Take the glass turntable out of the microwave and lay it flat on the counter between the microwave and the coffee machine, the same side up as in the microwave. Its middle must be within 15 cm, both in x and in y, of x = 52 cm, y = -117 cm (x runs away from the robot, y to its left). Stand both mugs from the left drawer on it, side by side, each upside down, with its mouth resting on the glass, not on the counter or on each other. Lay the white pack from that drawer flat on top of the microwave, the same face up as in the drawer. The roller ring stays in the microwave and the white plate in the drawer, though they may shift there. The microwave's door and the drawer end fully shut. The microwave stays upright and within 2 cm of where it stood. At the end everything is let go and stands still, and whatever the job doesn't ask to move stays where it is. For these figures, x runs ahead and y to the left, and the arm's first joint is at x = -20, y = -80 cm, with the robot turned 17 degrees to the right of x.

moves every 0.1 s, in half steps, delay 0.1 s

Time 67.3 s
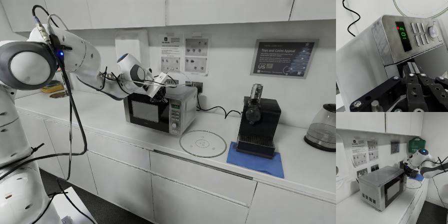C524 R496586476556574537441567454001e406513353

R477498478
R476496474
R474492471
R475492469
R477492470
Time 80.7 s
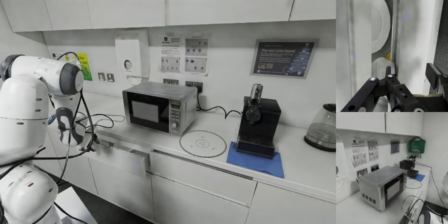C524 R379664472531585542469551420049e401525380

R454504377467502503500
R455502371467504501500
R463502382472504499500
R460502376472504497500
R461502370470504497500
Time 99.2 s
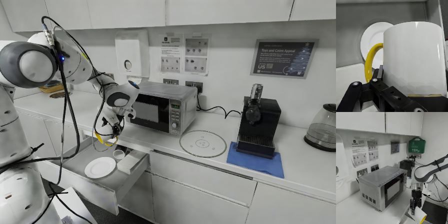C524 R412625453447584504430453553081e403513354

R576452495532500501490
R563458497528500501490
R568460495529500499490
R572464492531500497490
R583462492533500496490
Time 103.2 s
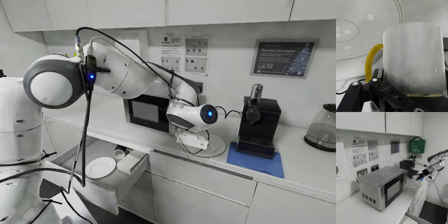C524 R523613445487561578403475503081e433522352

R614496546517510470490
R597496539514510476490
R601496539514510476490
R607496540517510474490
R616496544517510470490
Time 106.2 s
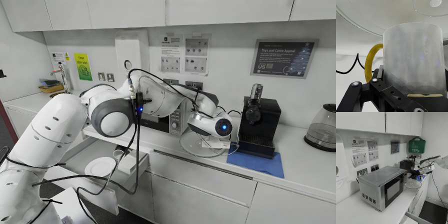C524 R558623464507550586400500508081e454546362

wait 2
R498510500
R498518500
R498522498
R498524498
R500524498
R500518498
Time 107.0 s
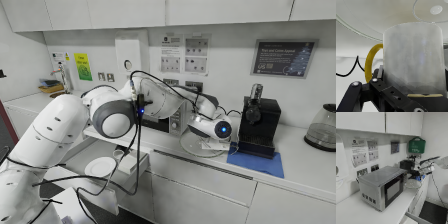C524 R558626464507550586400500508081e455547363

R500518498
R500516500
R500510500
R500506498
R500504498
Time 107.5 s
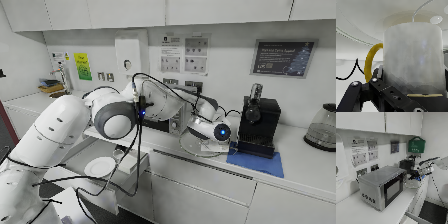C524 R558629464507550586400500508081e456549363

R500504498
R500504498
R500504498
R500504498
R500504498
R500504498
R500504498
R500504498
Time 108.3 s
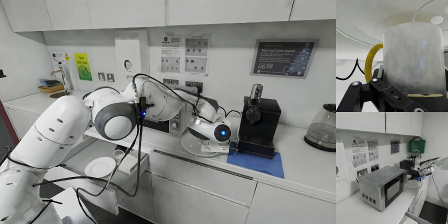C524 R558629464507550586400500508081e456549363

R500504498
hold
R498502500
R496500501
R496500501500500500514
R496500501500500500507
R496500501500500500507
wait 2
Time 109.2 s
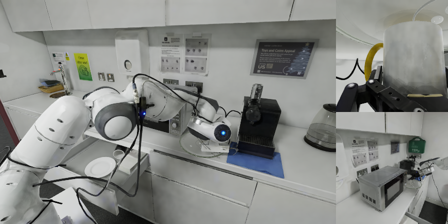C524 R558629464507550586400500508087e456548362

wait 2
R496502499
R496502499
hold
R496502499
R495492483
R494482466
R493470448
R489458433
R482438414
R475422398
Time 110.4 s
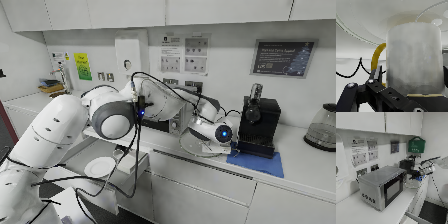C524 R560626457509550586400501510087e455545359

R459424394499496504494
R443432395499494506494
R438452412499494506495
R420470421498494510485
R407480427500494512485
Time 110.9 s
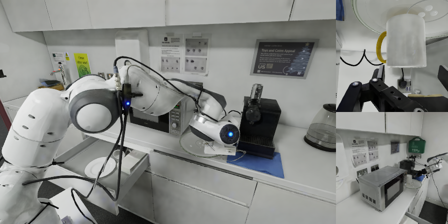C524 R556615442508548587400499509081e449535351

R397484428500494512485
R417484441500494510493
R415482439502496511486
R411480436504496511485
R402480431504496513488
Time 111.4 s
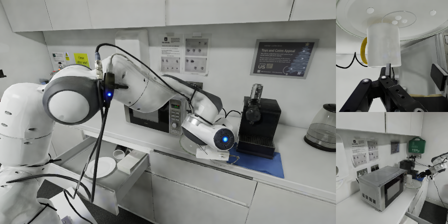C524 R543614434503548588400494507053e441527347

R419482440502496511500
R417478439504498511486
R411478438504498511486
R402478433504496513488
R420480444504498511500
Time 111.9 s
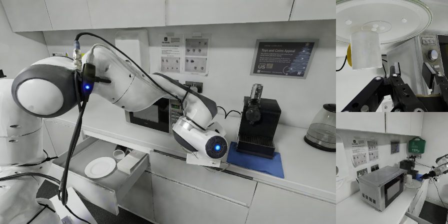C524 R531614425498546589401487505037e433521343

R412482455504498511492
R404486465504496513492
R397488472504496513495
R393494488504496513500
R391496500502498513500
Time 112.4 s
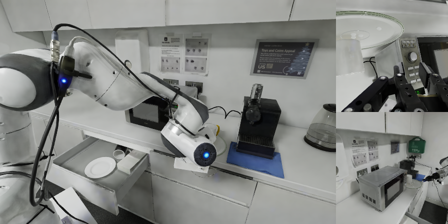C524 R517614420494545589402481503029e425517341

R389500511502498513500
R411496511502498511500
R412498516500498510500
R412500516500498510500
R403504520498498510500
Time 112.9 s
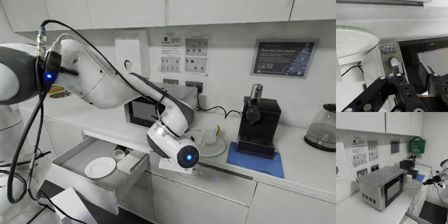C524 R502617424489544589403475500029e418514341

R420502515499500508500
R420502515497500508500
R416504516496502510500
R408506519496500510500
R425504514496502510500
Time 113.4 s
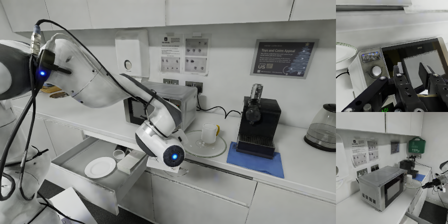C524 R487620429485543589405469498029e413512342

R422504515494502509500
R420504517494502509500
R409506521494500511500
R426502516494502509500
R424502516494502511500
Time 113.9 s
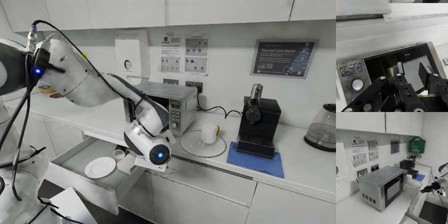C524 R473623434481544588406465497029e407511342

R422502517494502511500
R411506519494502513500
R427502514494502511500
R424504516492502511500
R422502517492502511500
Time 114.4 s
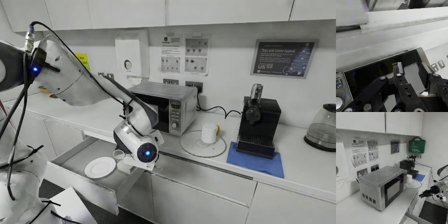C524 R459626438478544587408461497029e402511343

R413506522490500510500
R428502516492500509500
R426502516492502509500
R424502518492502509500
R415506522490502510500
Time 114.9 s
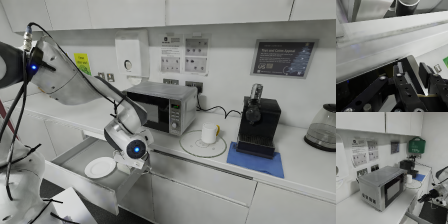C524 R446629443475546585410457497029e398510344

R430502517492502509500
R430506517492500509500
R430510519492500511500
R421518523490500510500
R438512518490502509500
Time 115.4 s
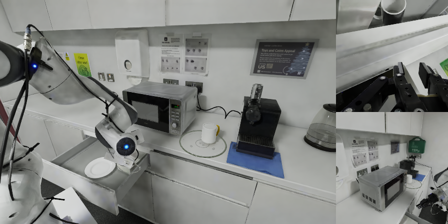C524 R432632448471548583412453497029e395510345

R438524520490500509500
R441534522490500510500
R434546527490500510500
R449540524490500510500
R451548528490500509500
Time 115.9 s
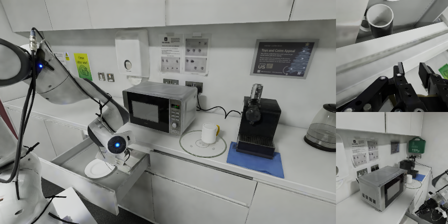C524 R419639451468552579414449498029e396511348

R453552537490498509500
R446560542490498509500
R457550537493498507500
R463558540493498505500
R468566545495498505500
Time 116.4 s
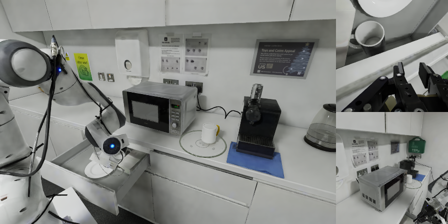C524 R409647455465554576416446499029e402513355

R470566546495500505500
R479576549495500505500
R490580549
R500576549
R508560538
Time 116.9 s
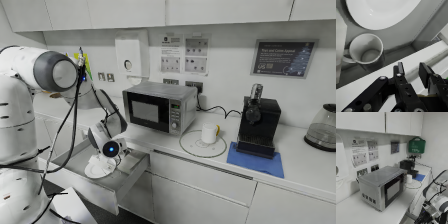C524 R404658461462555574417444499029e412519364

R512552535
R515546531
R513540529
R512536526
R510532522
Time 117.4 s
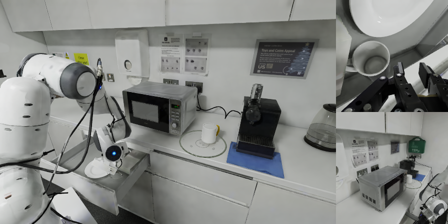C524 R404666464462555574417444499029e420525372

R513530520
R513528518
R513528518
R513526518
R513520516
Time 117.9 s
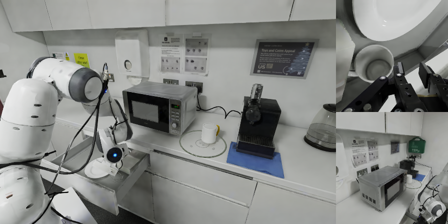C524 R404669466462555574417444499029e423528375

R514516513
R512510510
R513508508
R513506508
R513506508
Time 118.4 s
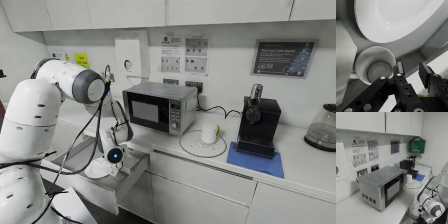C524 R404670467462555574417444500029e424529376

R511506508
R505506505
R502504502
hold
hold
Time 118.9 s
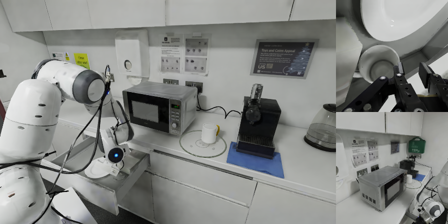C524 R405671468463556574417444500029e423530377

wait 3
R500510510
R501524520
R499532530
R498538534
R498534536
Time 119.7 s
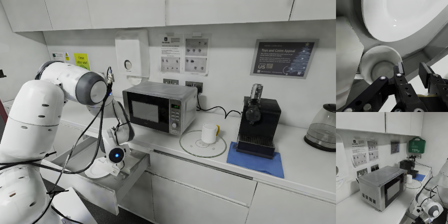C524 R405674471463556574417444501029e425532379

R500528536
R500520535
R501514531
R502512527
R502510523
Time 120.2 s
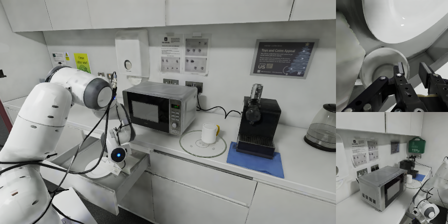C524 R405677476463556574417444501029e426537384

R502510523
R502508523
R501508518
R500506512
R501504506
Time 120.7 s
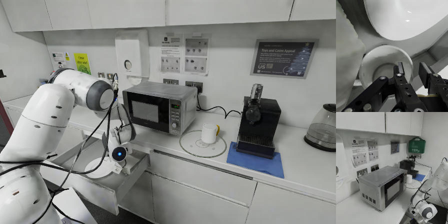C524 R405679479463556574417444501029e427539385

R501502504
hold
hold
hold
hold
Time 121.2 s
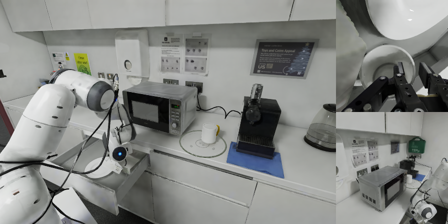C524 R405679480463556574417444501029e427539386

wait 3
R500500500500500500471
R500500500500500500471
R500500500500500500473
R500500500500500500483
R500498500500500500491
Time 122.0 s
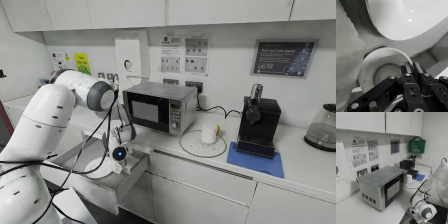C524 R405679480463556574417444501009e426539386

R498498500500500500491
R498498500500500500491
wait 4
R494490501
R489482502
R467480513500496500491
R447480524500492500491
R430480533500488500491
R422480542502486502491
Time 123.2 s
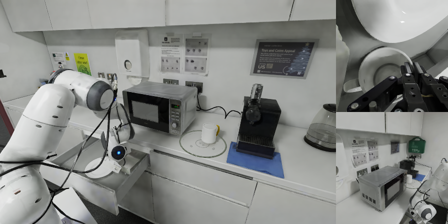C524 R400679481461557573416445498009e424539387

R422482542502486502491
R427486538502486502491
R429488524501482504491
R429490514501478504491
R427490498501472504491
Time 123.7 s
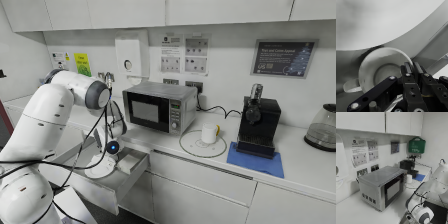C524 R385677486453556568417445488003e420540391

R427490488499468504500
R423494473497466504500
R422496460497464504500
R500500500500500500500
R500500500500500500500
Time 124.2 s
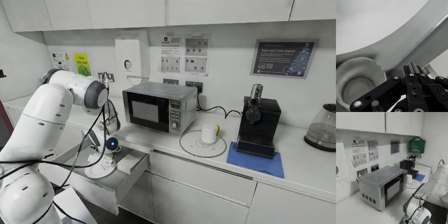C524 R373676484443556560420446474000e417540392

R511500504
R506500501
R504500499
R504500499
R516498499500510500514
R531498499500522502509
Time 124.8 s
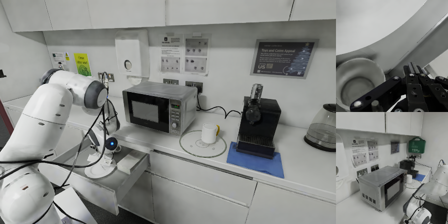C524 R374676484444556561419446476002e417540392

R529498499500522502507
R531496495500524502507
R530494491500522502508
R530492489500522502510
R522490488502516500500
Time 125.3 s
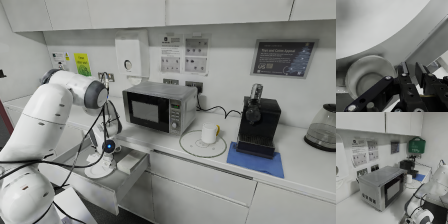C524 R379677485453556568417445488019e417540392

R522488488502516500510
R522484490502516502510
R524482490502518502509
R524480490504520503500
R520480489504514501500
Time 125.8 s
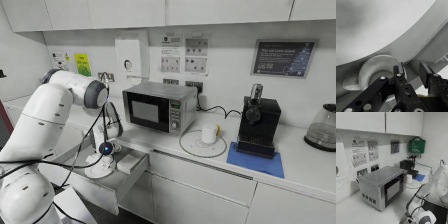C524 R382678485460557572417444498029e417540391

R512480490504510501500
R508480491504504501500
R503480492
R503480492
R503480492
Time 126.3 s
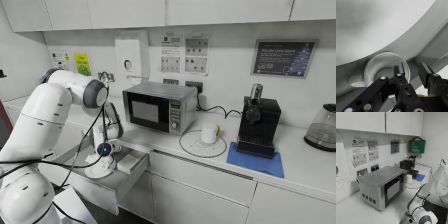C524 R383678485462556573417444500028e417539391

R503484492
R501488494
R499492496
hold
hold
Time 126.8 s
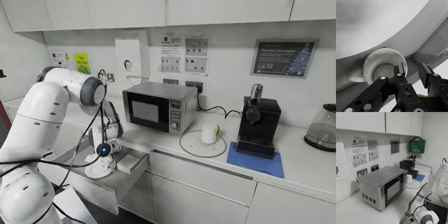C524 R384675484462555574417444499028e416537389

hold
R502504502
R502504502
R500504502
R500504502
R500504502
R500504502
R500504502
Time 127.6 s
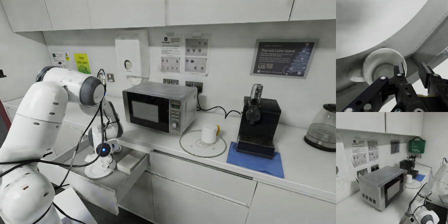C524 R384675484463555574417444500028e416537389

R498508514
R495514528500502500500
R494518537
R495522544
R496522536
R501524533
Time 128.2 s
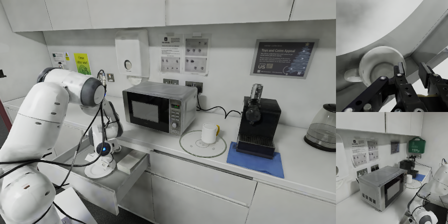C524 R383676488462554575417444499028e415539391

R503522529
R506522527
R504520527494502499500
R504520525494500499500
R504520525494500497500
